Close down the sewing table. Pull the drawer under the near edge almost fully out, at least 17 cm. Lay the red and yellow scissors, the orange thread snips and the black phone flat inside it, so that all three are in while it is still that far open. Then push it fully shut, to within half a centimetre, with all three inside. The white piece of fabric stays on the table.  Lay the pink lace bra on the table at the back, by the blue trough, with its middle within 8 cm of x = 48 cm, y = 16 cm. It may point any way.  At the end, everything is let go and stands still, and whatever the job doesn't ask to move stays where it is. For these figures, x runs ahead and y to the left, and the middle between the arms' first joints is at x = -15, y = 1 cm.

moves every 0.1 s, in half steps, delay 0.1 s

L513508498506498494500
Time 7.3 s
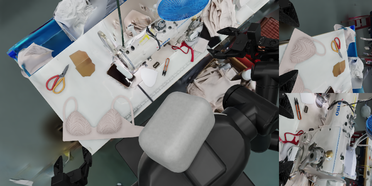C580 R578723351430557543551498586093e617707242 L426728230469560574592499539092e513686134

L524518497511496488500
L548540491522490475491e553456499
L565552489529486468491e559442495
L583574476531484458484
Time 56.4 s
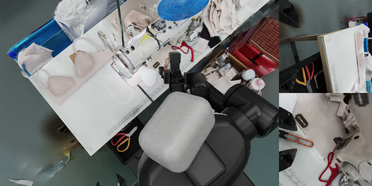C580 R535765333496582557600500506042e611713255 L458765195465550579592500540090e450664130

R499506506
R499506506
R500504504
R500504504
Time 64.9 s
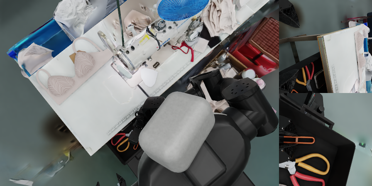C580 R497796233488585448409511540018e581714293 L458765195465550579592500540090e450664130

R500500500502500501514
R501500498500500500511
hold
hold
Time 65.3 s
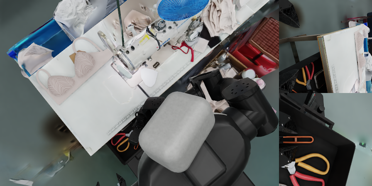C580 R497796233487585449409510540029e581714293 L458765195465550579592500540090e450664130

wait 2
R500484500495500502500 L514502503502500501495
R500470500492500502500 L529504504502502501495
R502444505487502507500 L553506508502504501484
R503424506482504508500 L572508509502506501486
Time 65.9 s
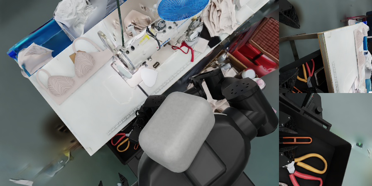C580 R497791233486582445409511539030e583713294 L463765196466549580592500539086e454665129

R508406523476508512500 L589512511501506498475
R512394533470510514500 L596512515503508499481
R528406562477522517507 L595514517503508499473
R536418581485532519507 L589520516502508501481e571524486
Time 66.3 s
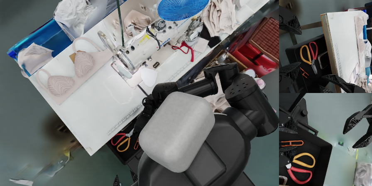C580 R499772237475569432410510543030e597708299 L481767199471548583594500533060e464670126

R552440593492538519514e645428496 L581526518504502502475e589536491
R556450600497542519511e641410491 L571534520507494504483
R570460598499530511516 L565550528511486506476
R576462595501516503512 L560562532513478505483
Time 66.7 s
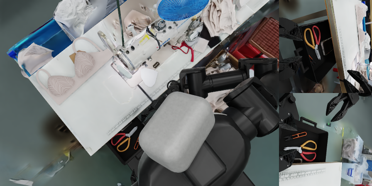C580 R508759256448560438424501565044e623692301 L498772202471544585595500532032e482678126

R575462594503508499517 L549564535513478505479
R579462590504502497512 L539562537513480505486
R570468580505500496514 L515544535507488504492
R564476572505500496509 L499528536
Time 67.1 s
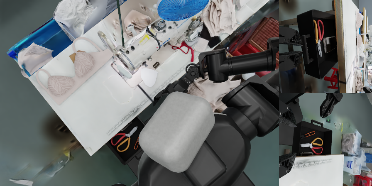C580 R523750273445559441427500569062e634669308 L507783209458535584589499545009e502695137

R544482549504500497509 L492510519
R533492536505500496505 L499500511
R517494516 L501500503
R507500508 L501500503
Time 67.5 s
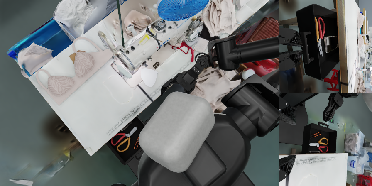C580 R531746282446562443427500569071e635654313 L506786212457535583589500546008e503698140

hold
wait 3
L493500510
L484500517
L478498525
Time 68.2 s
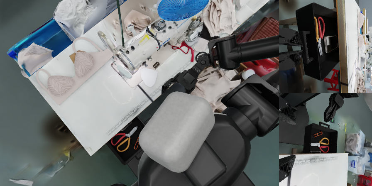C580 R532746283446562443427500569072e634653314 L505786213457535583589500546008e503698140

L474498527502500501500
L463496539505498503500
L453496550509496505500
L440498566512496507500
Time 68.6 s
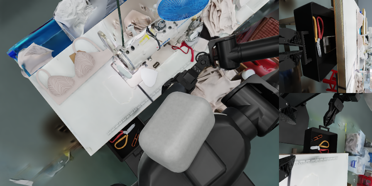C580 R532746283446562443427500569072e634653314 L500786219456533584588500547008e500699141

L432498573511496508500
L428498575511494508500
L428498575511494508500
L429498573512494507500
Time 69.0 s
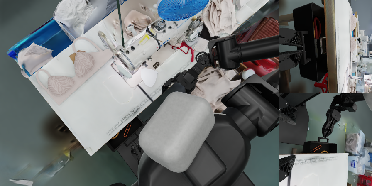C580 R532746283446562443427500569072e634653314 L488786233452525584587500549008e497705147

L430498572512496507500
L441498559510496507500
L449498550508496506500e495524538
L463500535505496503500
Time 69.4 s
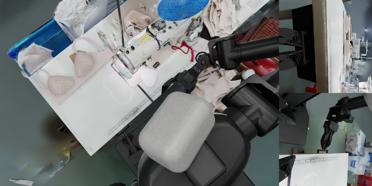C580 R532746283446562443427500569072e634653314 L477786246450517585586500551008e494710155

L471500525
L476500519
L477498517
L484496509
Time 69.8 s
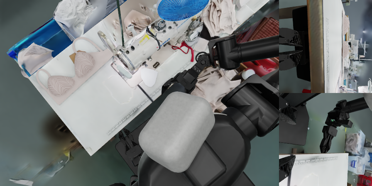C580 R532746283446562443427500569072e634653314 L472786251449515584585499552008e494712158

L488496505
L488496505
L488496505
L488496505
L488496505
L488496505
L488496505
L497494494501500503509
L506494480499500502509
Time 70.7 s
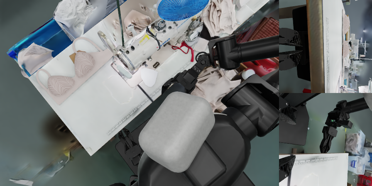C580 R532746283446562443427500569072e634653314 L472786252449515585586500552008e494712157

L517494459496502498522
L531496446493504496518
L530492443493506496528
L526484446493504496520
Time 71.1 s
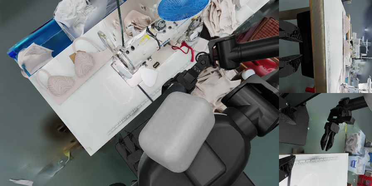C580 R532746283446562443427500569072e634653314 L476785244451518585586500550030e494708151

L517474448493504496528
L511464449495504497520
L502466458496504498523
L501470464496504498514
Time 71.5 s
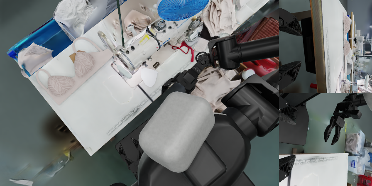C580 R532746283446562443427500569072e634653314 L480780235454523586588500548060e491701141

L498482478496502498509
L498494490
hold
hold
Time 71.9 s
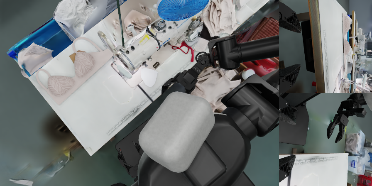C580 R532746283446562443427500569072e634653314 L480777232455525586589499546072e489697137

hold
hold
hold
hold
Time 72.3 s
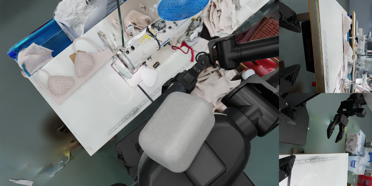C580 R532746283446562443427500569072e634653314 L480777231455525586589499546072e489696137

hold
hold
hold
hold
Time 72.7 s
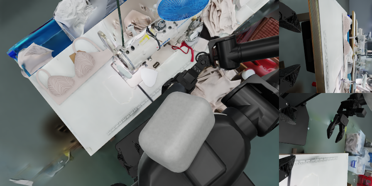C580 R532746283446562443427500569072e634653314 L480777231455525586589500546072e489696137

hold
hold
hold
hold
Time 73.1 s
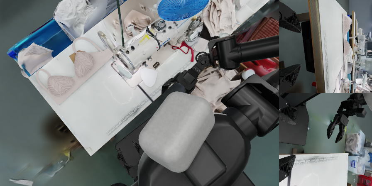C580 R532746283446562443427500569072e634653314 L480777231455525586589500546072e489696137

done
